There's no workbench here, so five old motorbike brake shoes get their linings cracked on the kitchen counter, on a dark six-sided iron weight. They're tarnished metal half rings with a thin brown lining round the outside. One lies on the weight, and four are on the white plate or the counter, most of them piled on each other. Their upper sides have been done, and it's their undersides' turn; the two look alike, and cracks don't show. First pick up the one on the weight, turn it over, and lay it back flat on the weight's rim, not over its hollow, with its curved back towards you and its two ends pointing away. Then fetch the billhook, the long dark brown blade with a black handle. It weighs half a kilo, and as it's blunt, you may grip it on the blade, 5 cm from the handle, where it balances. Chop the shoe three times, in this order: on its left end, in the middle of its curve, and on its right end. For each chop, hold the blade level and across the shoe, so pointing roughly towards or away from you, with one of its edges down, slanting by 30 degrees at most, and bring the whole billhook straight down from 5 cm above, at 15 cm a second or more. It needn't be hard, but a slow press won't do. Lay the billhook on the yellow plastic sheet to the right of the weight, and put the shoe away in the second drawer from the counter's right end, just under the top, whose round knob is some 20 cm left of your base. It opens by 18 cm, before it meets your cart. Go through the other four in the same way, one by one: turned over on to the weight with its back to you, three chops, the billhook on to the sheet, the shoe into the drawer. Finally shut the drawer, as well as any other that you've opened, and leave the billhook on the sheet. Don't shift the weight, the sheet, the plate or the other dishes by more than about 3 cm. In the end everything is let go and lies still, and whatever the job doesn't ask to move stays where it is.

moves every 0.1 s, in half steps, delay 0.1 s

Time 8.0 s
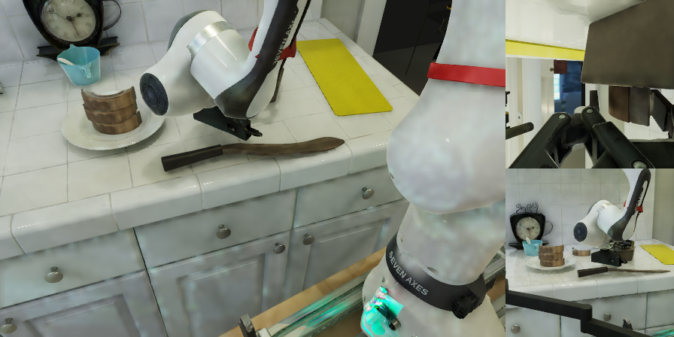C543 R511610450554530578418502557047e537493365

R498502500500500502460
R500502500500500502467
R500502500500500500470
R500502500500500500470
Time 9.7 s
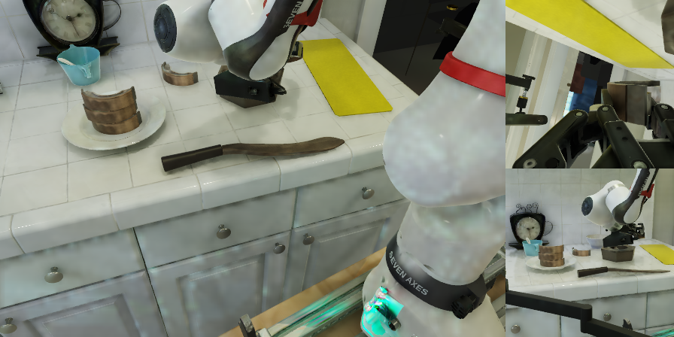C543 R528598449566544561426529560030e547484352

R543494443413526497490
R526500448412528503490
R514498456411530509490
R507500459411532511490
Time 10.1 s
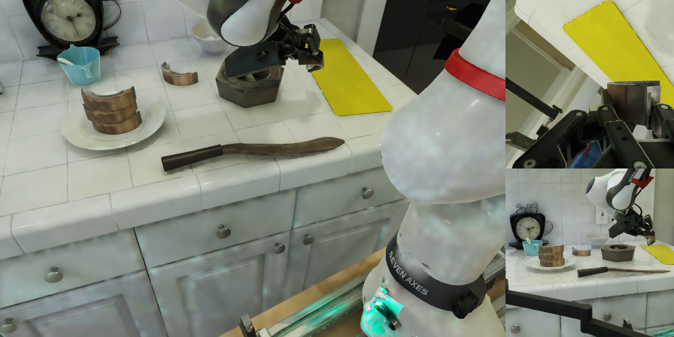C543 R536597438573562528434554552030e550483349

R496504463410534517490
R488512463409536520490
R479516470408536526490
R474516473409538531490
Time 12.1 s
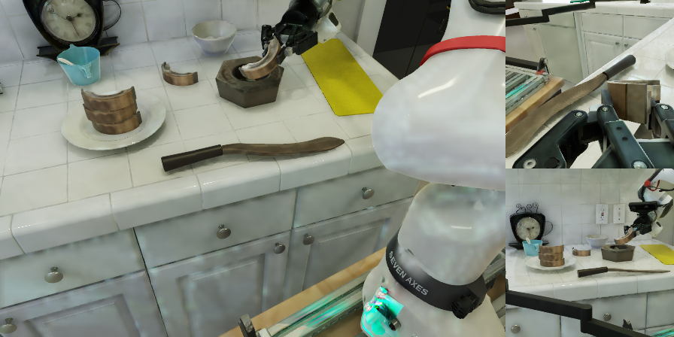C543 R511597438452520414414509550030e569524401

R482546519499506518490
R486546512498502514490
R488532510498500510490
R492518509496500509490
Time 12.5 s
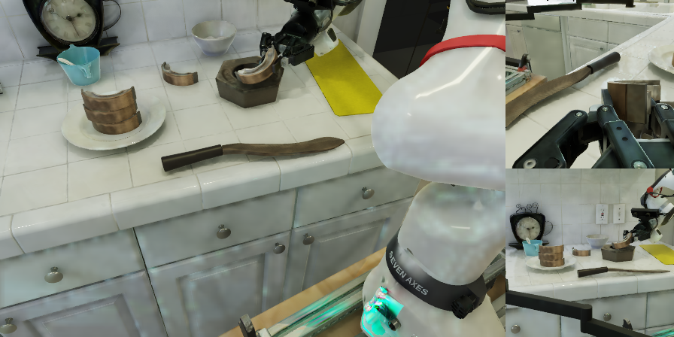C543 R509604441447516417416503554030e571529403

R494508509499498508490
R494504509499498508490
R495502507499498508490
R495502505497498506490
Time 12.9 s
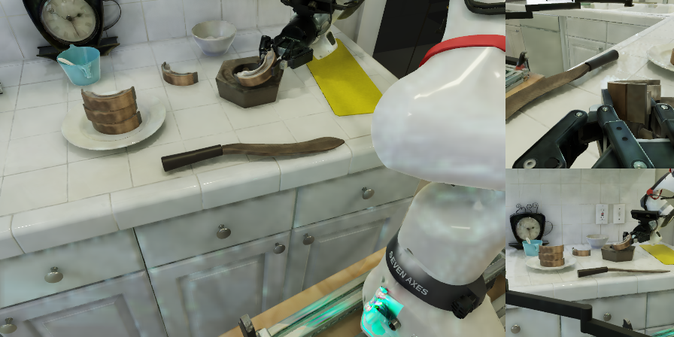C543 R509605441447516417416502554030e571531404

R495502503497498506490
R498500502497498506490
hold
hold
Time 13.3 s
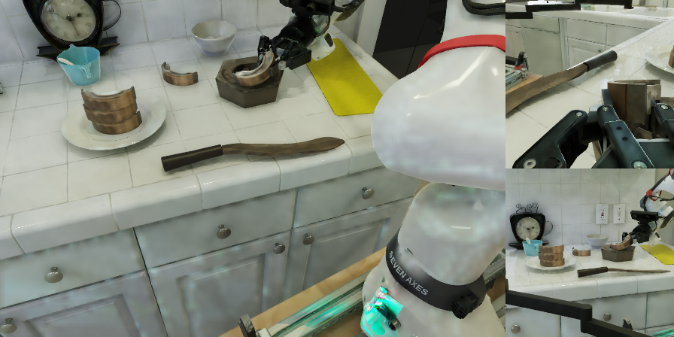C543 R508606442447514416416500554030e570533405

hold
hold
hold
hold
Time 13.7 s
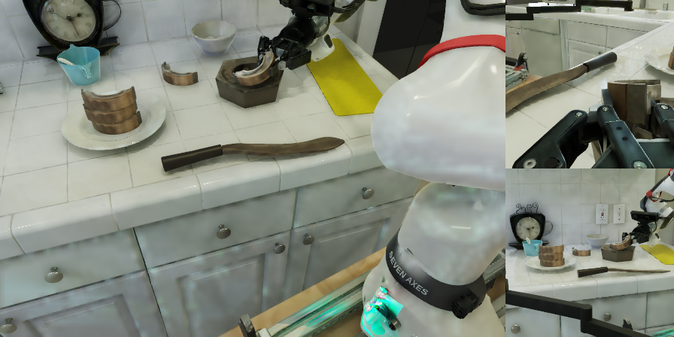C543 R508606442447513416415499553030e570534405

hold
hold
R501500496498500498514
R501502496500500498507
R500502498500500498507
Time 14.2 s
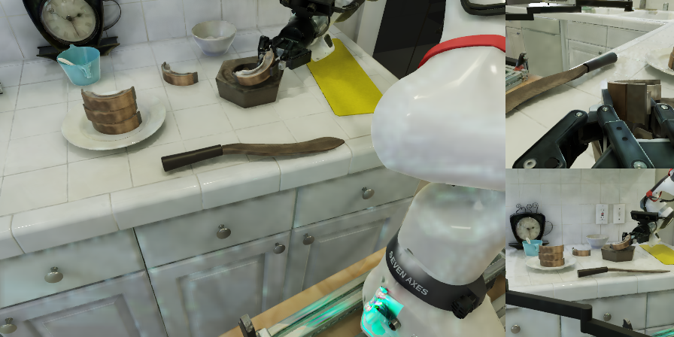C543 R509606442447513416415500553033e570534405

R500504498
R500502498500500498510
R500500498500500498510
R508472512500500498507
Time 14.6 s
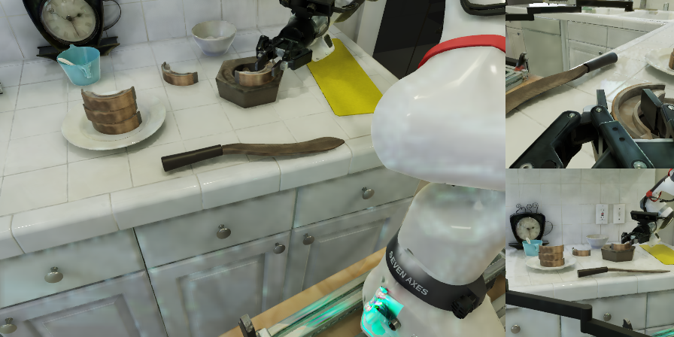C543 R508606442447513416415500553043e570534405

R516444523
R516450523
R513466519
R508484510
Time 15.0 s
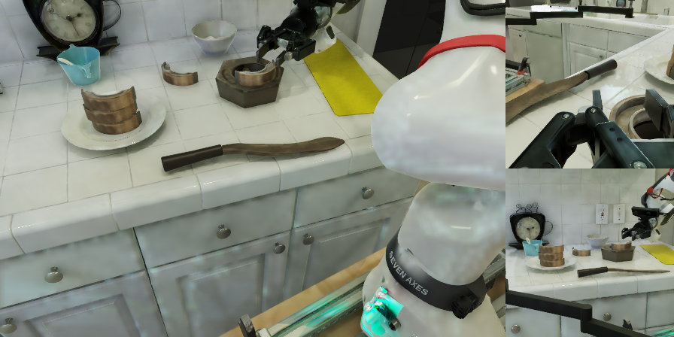C543 R510600444448513416415498552047e570534405

R504496503
R504500501497504495500
R502500500497504495500
hold
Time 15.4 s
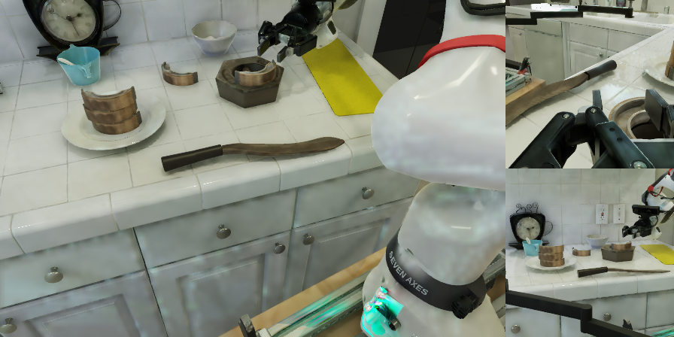C543 R510599445448514416415499552047e570534405

hold
hold
hold
R496500497
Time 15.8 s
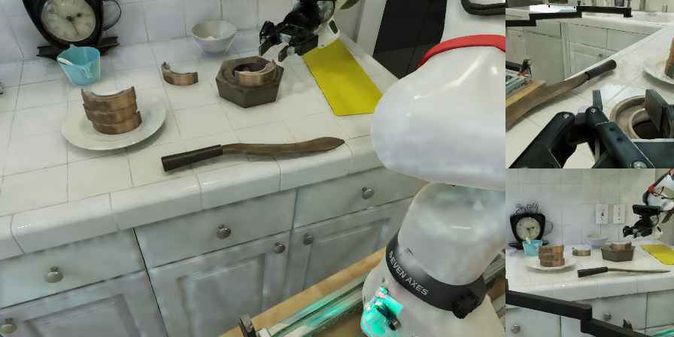C543 R511599445447514416415500553047e570534405

R496500497
hold
hold
hold
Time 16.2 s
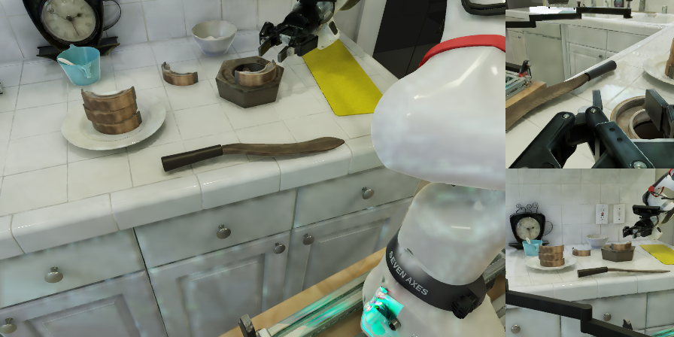C543 R511599445447513416416501553047e571534405

hold
hold
hold
hold
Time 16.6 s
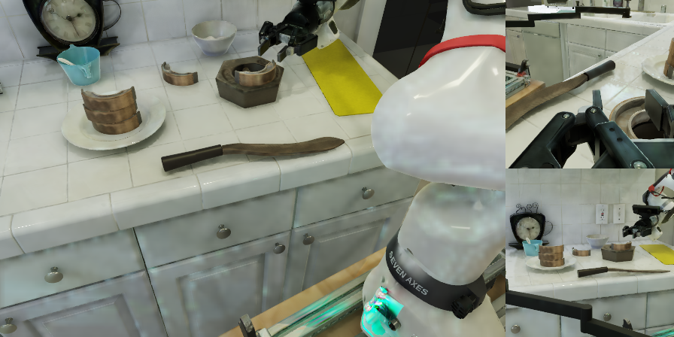C543 R510599445447514417416500554047e571533405

hold
hold
R496494479509510485540
R495492471509512481540
R492478442519524463539
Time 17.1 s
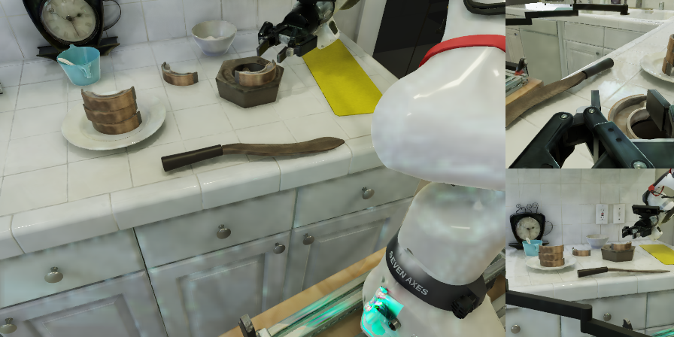C543 R510599445445516418417502556054e571530403

R492468419525532450529
R492466397533540439520
R496470373532544433511
R498486339529544430500
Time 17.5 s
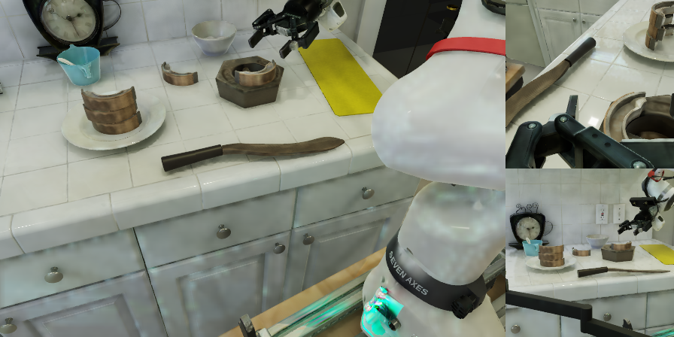C543 R506596444438540433429508570087e569508389

R497512309523544429500
R499540287519546428500
R503570277515546429500
R511594277514548431500
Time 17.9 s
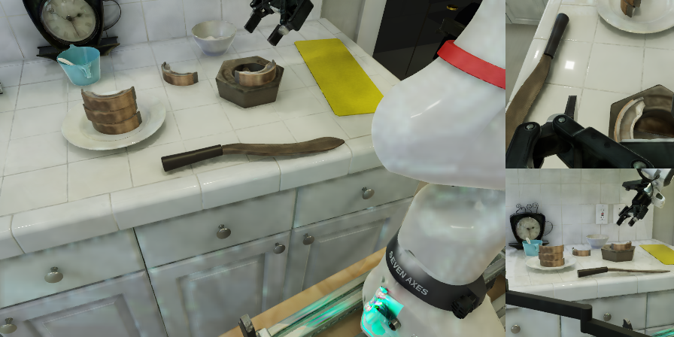C543 R503588438442569457449510585088e562486362

R514610293516548432500
R514600328524548433500
R505576371534544435500
R493558401539542438500
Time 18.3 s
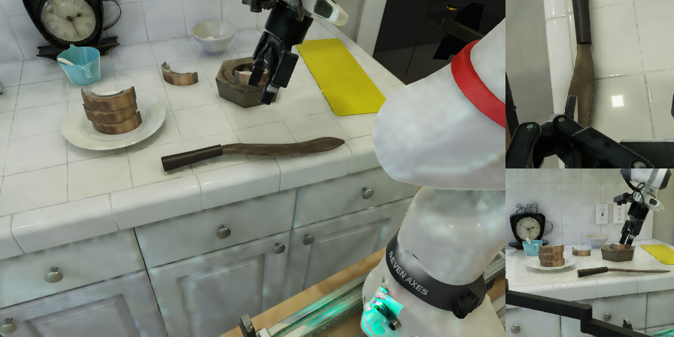C543 R503605406465591477481517597088e556479327

R489562435533530451500
R487574461524518466500
R482564485513506484500
R474554499505500495500
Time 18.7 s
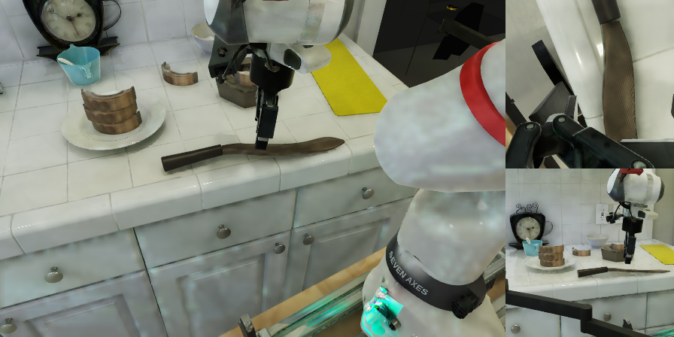C543 R506618394489599497502503600088e552481311

R464536510
R455526512495492505500
R451512512495492505500
R450502509495490505500
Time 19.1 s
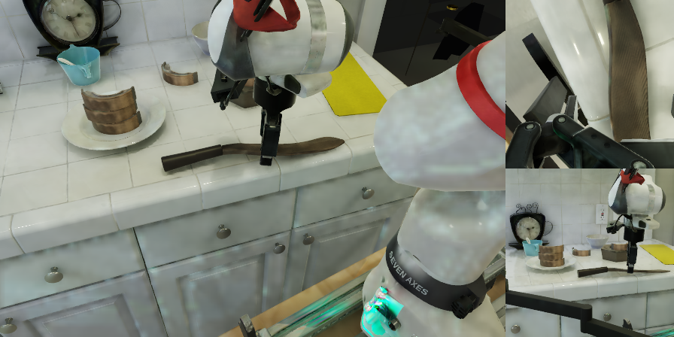C543 R508625394492600500505500600088e550481316

R448496509495490505500
R448490509497490506500
R448490509497490506500
R448488509497490506500
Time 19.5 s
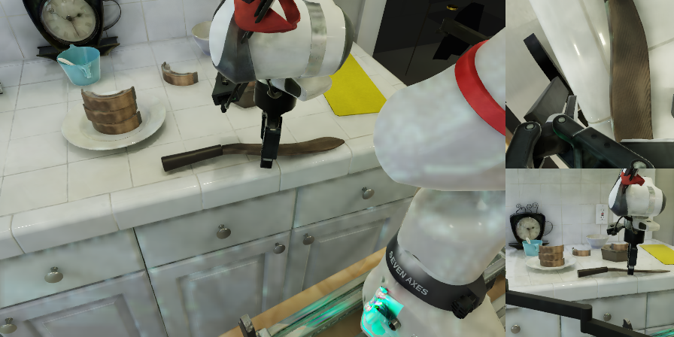C543 R508626394491600500505501600088e550480319

R450490509497490506500
R460490509497494504500
R473494503497496504500
R488498500
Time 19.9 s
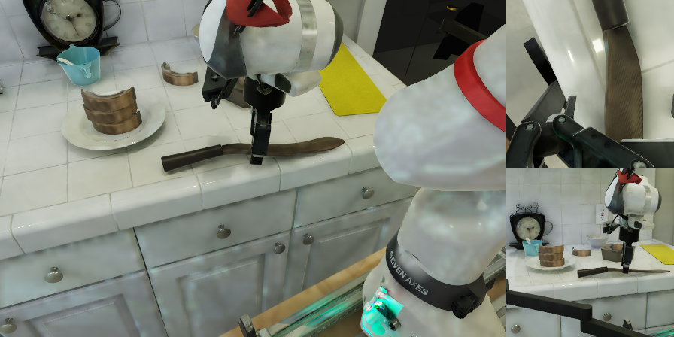C543 R503625395490599499501501600088e550480321

hold
R505498497
R507498497
R506496499
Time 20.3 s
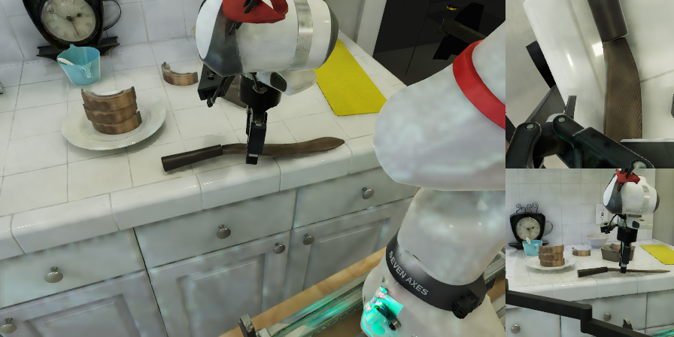C543 R501625395489599498501502600088e550480323

R506496501
R506496501
R506496501
R506496501
R504496501
R504498501
hold
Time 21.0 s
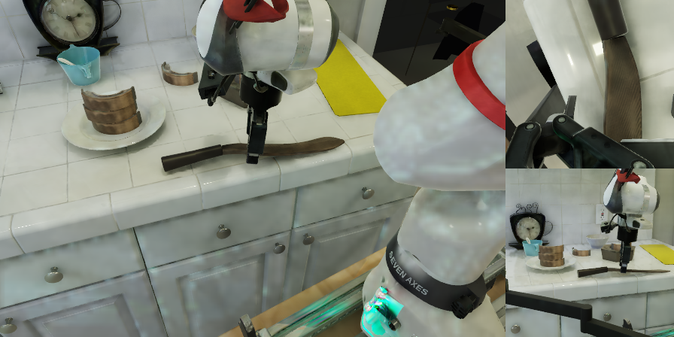C543 R502625395489599498501502600088e550480323

hold
R502502498
R503502496
R503502496
hold
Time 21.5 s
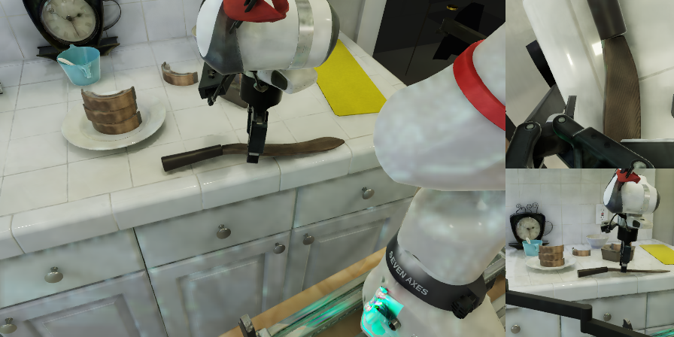C543 R502625395489599498501502600088e550480322

hold
hold
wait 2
R498500500500500500460
R498500500500500500460
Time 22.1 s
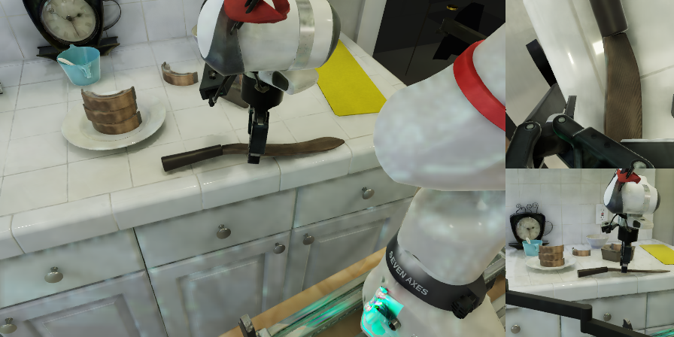C543 R502625395489599498501502600086e550480322

R498500500500500500460
R498500500500500500460
R498500500500500500460
R498500500500500500460
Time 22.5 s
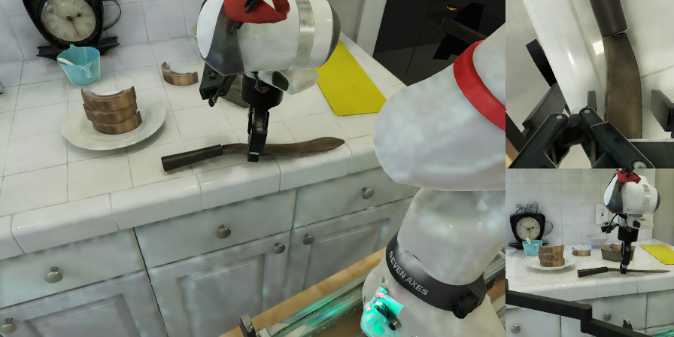C543 R502625395489599498501502600051e550480322

R498500500500500500460
R500500500500500500463
R500500500500500500463
R500500500500500500463
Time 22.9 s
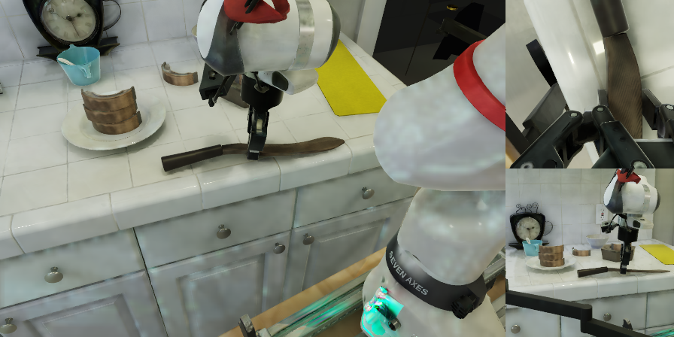C543 R502625395489599498501502600037e550480322

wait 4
R500466502
R499430504500498502490
R504392535503488519490
R502360569510478536490
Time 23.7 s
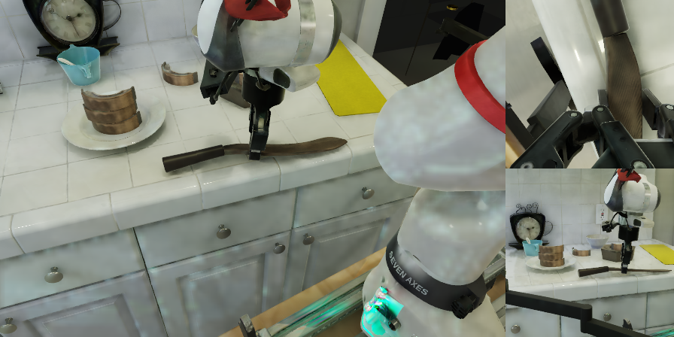C543 R503624394490599496501504600037e550480320

R506346605512466557490
R511346622514458571490
R512352626519454576490
R512358626525454579490
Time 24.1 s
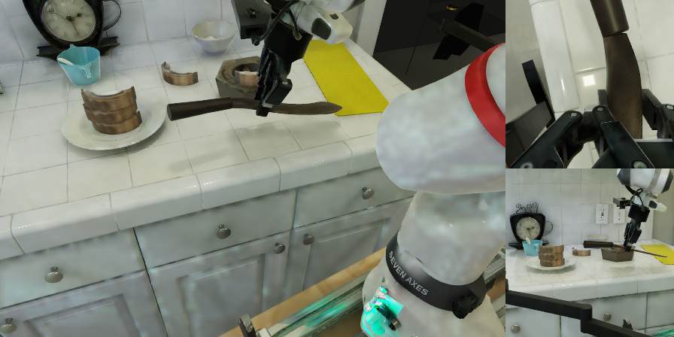C543 R506603406465594497483497598037e558481311

R504376602533456577490
R494394580540458572490
R485420548547458567490
R482440523550458564490
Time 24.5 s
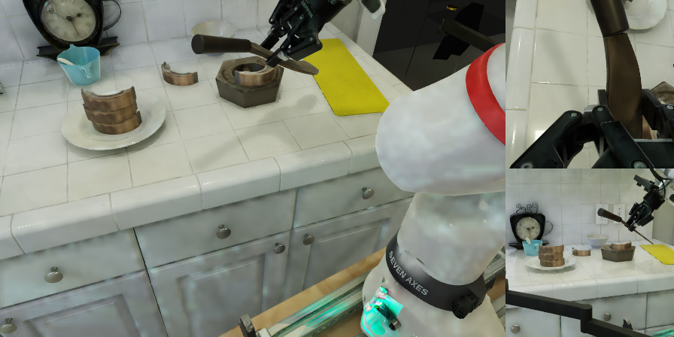C543 R507585418432573499467470589037e565480314

R479454502550456564490
R484464489550456564490
R487474481548456563490
R489480480546456563490
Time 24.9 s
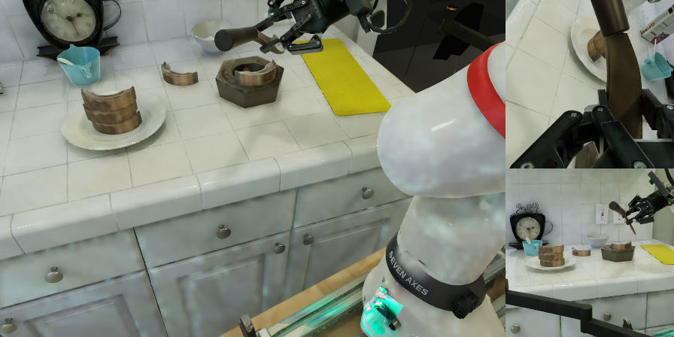C543 R503577416412548495462437567037e568479320

R491488480546456563490
R491492484544454563490
R494522497536462551490
R496552509526472539490
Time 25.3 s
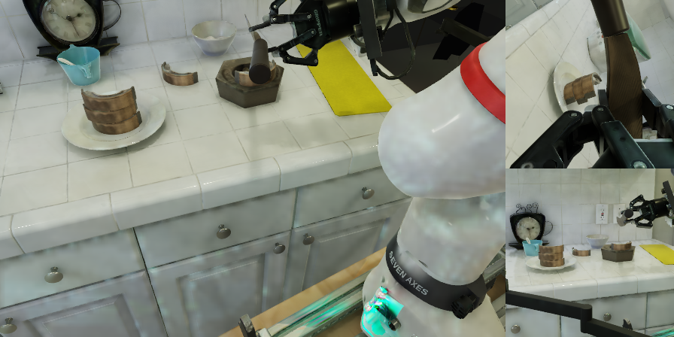C543 R501574407404521480472412539037e569479332

R500554520512484522490
R502538525504492513490
R505516527499498508490
R508498526
